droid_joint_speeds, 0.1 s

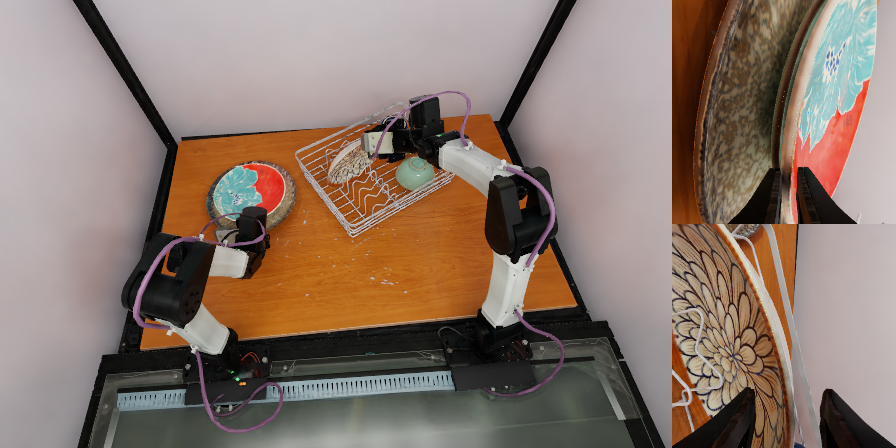R joints 14 112 87 -9 -29 -82, 508 -77 199, 56 67 -48, 62 4 78, 34. L joints -18 92 26 30 -23 -108, 370 257 50, 82 16 -55, 54 12 83, 7. Camera -161 36 883, 52 -1 -86, -6 -100 -3

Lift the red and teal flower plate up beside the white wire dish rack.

[0.02, 0.00, 0.02, 0.06, 0.03, -0.01, 0.62, 0.00, 0.01, 0.01, 0.00, -0.01, -0.02, 0.93]
